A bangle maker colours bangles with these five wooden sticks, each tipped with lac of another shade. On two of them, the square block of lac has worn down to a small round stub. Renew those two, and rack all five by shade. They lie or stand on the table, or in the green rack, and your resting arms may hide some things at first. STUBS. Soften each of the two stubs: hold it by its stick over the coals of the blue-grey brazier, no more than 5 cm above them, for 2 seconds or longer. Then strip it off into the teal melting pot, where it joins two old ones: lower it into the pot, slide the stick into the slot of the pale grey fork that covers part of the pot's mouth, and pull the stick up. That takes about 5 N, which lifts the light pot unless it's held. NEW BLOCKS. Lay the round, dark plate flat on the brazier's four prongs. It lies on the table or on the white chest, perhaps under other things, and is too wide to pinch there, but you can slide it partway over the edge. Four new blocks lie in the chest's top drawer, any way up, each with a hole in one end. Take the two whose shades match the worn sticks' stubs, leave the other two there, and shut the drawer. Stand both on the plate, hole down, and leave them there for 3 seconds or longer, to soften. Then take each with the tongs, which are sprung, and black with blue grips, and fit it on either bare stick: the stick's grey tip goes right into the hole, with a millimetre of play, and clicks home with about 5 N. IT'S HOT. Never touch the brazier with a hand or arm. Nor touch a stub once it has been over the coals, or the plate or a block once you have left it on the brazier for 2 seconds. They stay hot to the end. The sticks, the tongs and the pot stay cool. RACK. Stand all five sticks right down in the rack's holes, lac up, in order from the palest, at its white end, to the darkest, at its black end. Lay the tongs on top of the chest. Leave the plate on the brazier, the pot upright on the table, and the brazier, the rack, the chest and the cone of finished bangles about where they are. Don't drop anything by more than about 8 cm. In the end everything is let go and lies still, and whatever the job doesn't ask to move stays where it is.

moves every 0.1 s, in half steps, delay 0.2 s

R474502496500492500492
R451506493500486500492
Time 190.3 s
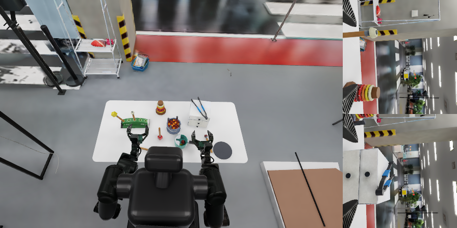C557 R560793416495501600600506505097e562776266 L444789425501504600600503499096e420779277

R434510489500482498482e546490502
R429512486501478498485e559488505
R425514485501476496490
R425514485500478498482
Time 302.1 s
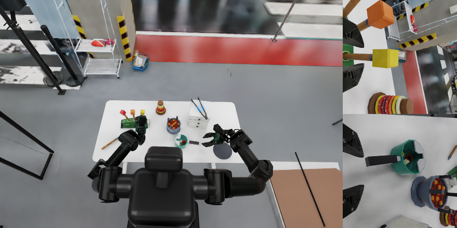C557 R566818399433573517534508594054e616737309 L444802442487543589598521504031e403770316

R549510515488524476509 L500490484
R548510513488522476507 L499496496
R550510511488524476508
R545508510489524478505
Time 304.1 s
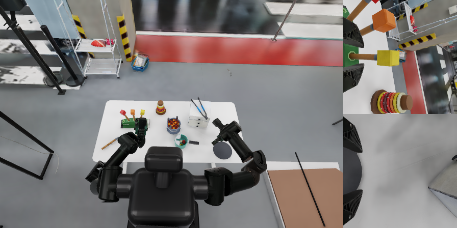C557 R595827403488598516580500560069e611738320 L445799436487543590598521504031e401770313

R502512500
R502522500
R500530498
R501532498
R501526498
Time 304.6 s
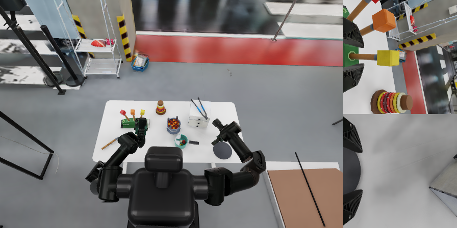C557 R595830403488598516580500560069e610739320 L445799436487543590598521504031e401770313

R501520498
R500516498
R500516498
R504512493
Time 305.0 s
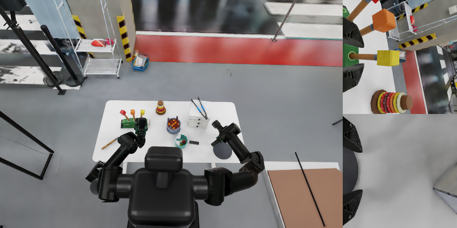C557 R595834403488598516580500560069e609741320 L445799436487543590598521504031e401770313

R508506490
R511500487
R509500488
R519500475
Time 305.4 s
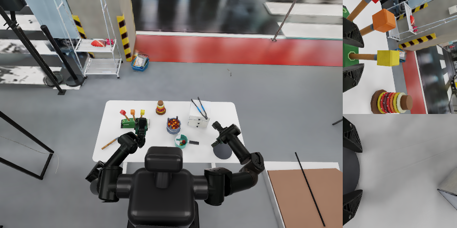C557 R596836402488598516580500560069e610741319 L445799436487543590598521504031e401770313

R528500461
R538502450
R536502451
R523502468
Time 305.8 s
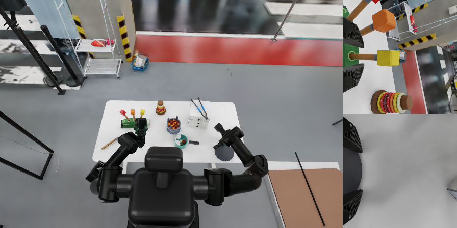C557 R600836396487598517580500560069e613739314 L445799436487543590598521504031e401770313

R520502473
R516500474
R524500470
R515502478
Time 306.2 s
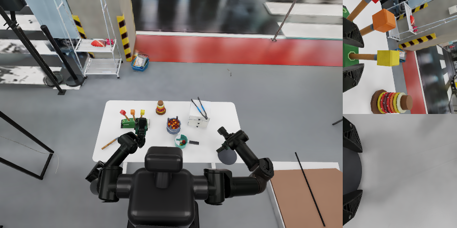C557 R605836390487598517580500560069e617735308 L445799436487543590598521504031e401770313

R512502483
R509502486
R511500485
R509500486
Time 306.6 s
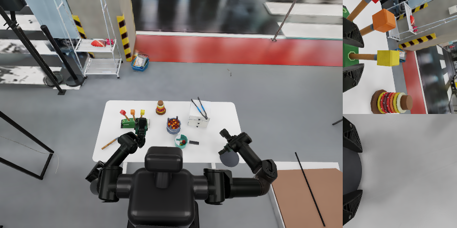C557 R608836386488598516580500560069e619732305 L445799436487543590598521504031e401770313

R511500485
R511502485
R508502490
R501500496
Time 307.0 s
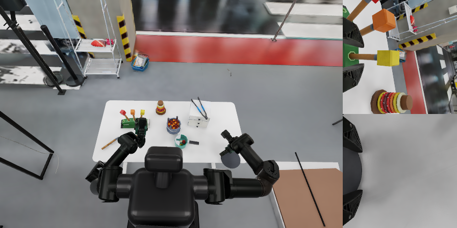C557 R609836384488598516580500560069e620730304 L445799436487543590598521504031e401770313

hold
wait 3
R500486500
R499474502
R497458507
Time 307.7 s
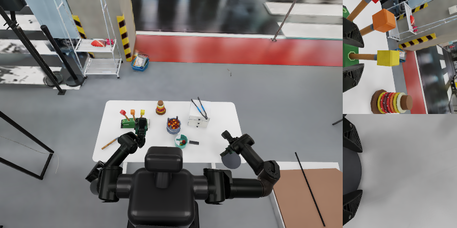C557 R610836383488598516580500560069e620729303 L445799436487543590598521504031e401770313

R494448510
R494460512509496488495
R492478510516494474495
R483494496518492469491
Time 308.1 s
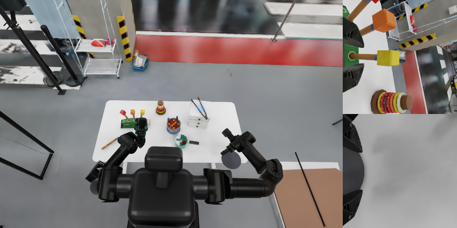C557 R610828384490598517580497560069e621725303 L445799436487543590598521504031e401770313

R482496492518490471493
R482498484520490471491
R483498481520492471493
R481500472520492473491
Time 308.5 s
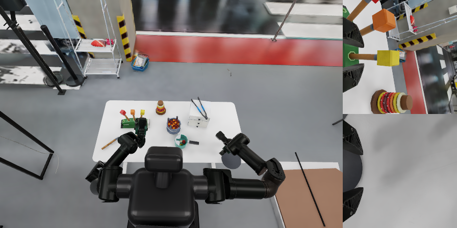C557 R608825385511594532573471561060e622723300 L445799436487543590598521504031e401770313

R483498471523494474493
R485500460523494476491
R484498457523494476493
R485498446521496477490
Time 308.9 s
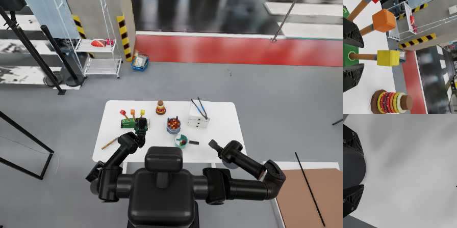C557 R607823381529582549562445556051e623722297 L445799436487543590598521504031e401770313

R483500442523496476493
R485506436523498476490
R484514430522498479493
R487522427522498479491
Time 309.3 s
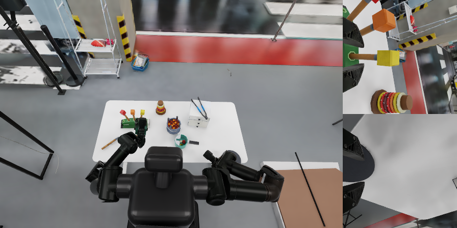C557 R605820373542563565547423544040e622725292 L445799436487543590598521504031e401770313

R488530423522498479494e470568431
R495540423521500477500e458574424
R500544422519502477500
R500534449509500488500
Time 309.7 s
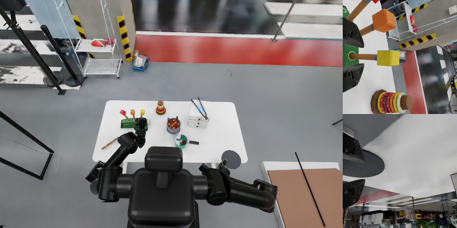C557 R603822361550540577531409527032e618736283 L445799436487543590598521504031e401770313

R502530463509500488500
R506518474516498482500e458542450
R504530464511500485500e453542447
R507524470506502490500
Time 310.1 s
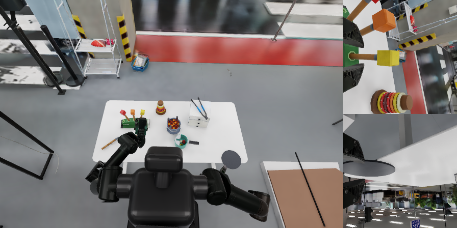C557 R604827352553523581518403515031e611746274 L445799436487543590598521504031e401770313

R506516482506500490500
R506512488508498490500
R506512488508500490500e461524466
R506512488508500490500e458526460
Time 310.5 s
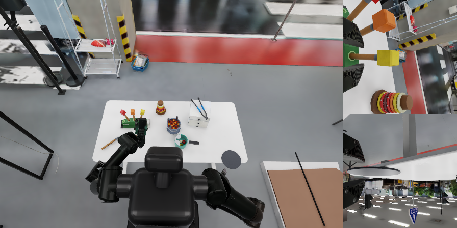C557 R605830347555514583510401509031e604752267 L445799436487543590598521504031e401770313

R508516480506502492500
R509512488506500490500
R507508494510498490500
R504506499507498494500e472516484
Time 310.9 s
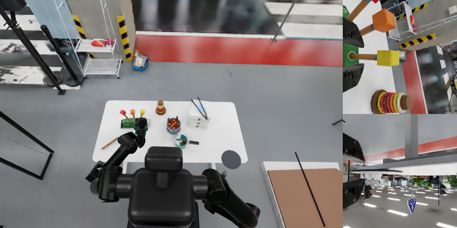C557 R606832345555505584503400504031e598756262 L445799436487543590598521504031e401770313

R500506500e479508482
R504504493
R501502498
hold
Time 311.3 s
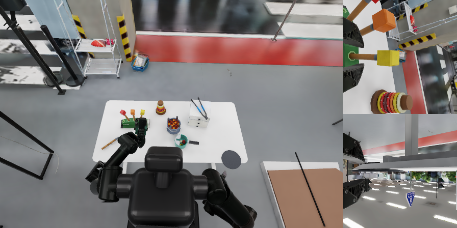C557 R606833345554500584500400500031e594759260 L445799436487543590598521504031e401770313

hold
R507502511
R515502521
R522498534
R522498534e491506498
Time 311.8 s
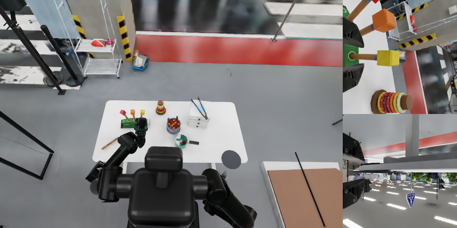C557 R607834346554500584500400500031e594759261 L445799436487543590598521504031e401770313

R514496524e485506489
R515500511
R513502513
R512498518
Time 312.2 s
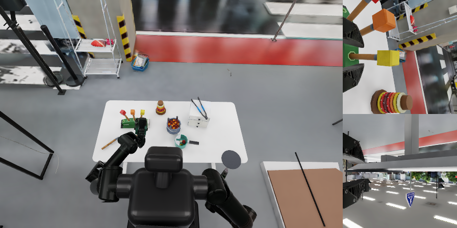C557 R610833351554500584500400500031e593760261 L445799436487543590598521504031e401770313

R507498513
R507498511e491504496
R509500512e491504496
R510500510
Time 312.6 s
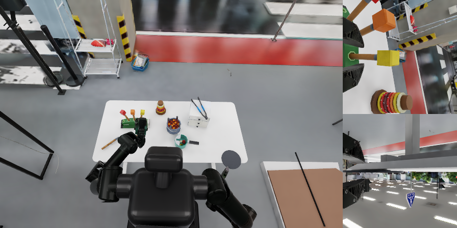C557 R612833354554500584500400500031e593760262 L445799436487543590598521504031e401770313

R509500512
R507498511
R503498505500500500469
R500498502500500500469
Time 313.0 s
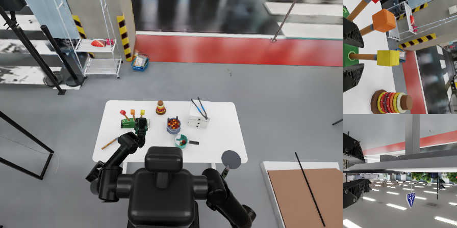C557 R613834356554500584500400500031e592760262 L445799436487543590598521504031e401770313

R500498502500500500479
hold
hold
hold
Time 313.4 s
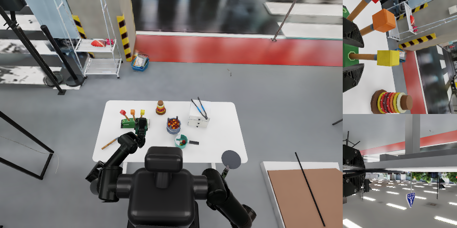C557 R614833356554500584500400500005e593760262 L445799436487543590598521504031e401770313

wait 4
R500488500
R500476500
R494460493
R489450486
R468452503505494497496
R450458524511490495496
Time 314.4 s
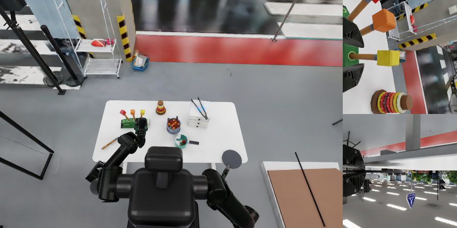C557 R613828355554501584500400501005e595758260 L445799436487543590598521504031e401770313

R455468527510490498496
R456472533508490498496
R448470541510488498496e489514507
R441468546512486499496e488516509
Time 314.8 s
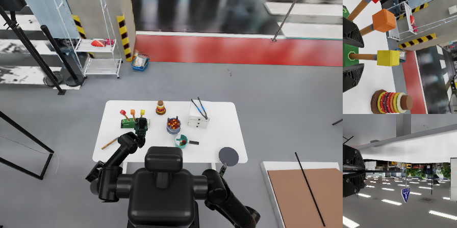C557 R605822358549496587498400497005e595757259 L445799436487543590598521504031e401770313

R463480527506492501496
R464480531506492499496
R452474540508490498496
R441468548510488500496
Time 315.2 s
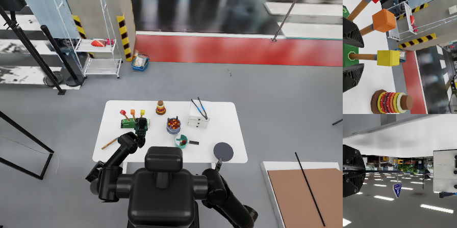C557 R596818365543492590498400492005e594759261 L445799436487543590598521504031e401770313

R460478532508492500496
R462478531508492500496
R452474540508488498496
R443468548508486500496
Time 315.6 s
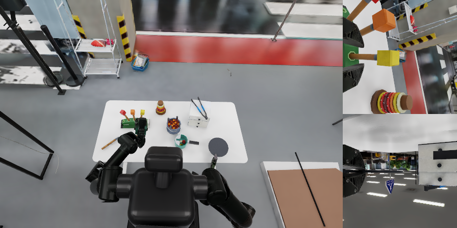C557 R587814372537488592498401488005e593761265 L445799436487543590598521504031e401770313

R462476531506492501496
R464476531508492498496
R452474540508490498496
R443468548508488500496
